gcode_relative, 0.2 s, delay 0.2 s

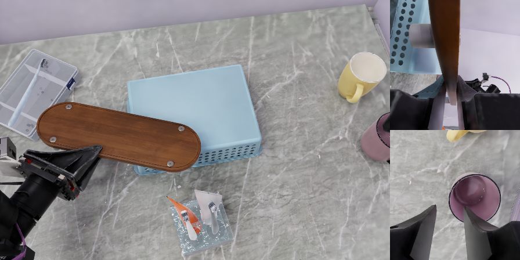R 342 -406 153, 56 10 -82, 17 -99 0, 36. L 356 169 165, 82 -54 -20, 18 -9 98, 14. Camera 134 15 743, 38 -6 -92, -14 -99 0

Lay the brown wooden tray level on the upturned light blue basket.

T1 G91 G1 X0.0 Y0.0 Z0.0 A0.0 B0.0 C0.0 S36.5
T2 G91 G1 X5.4 Y-19.1 Z-0.9 A0.2 B0.4 C0.5 S0.0
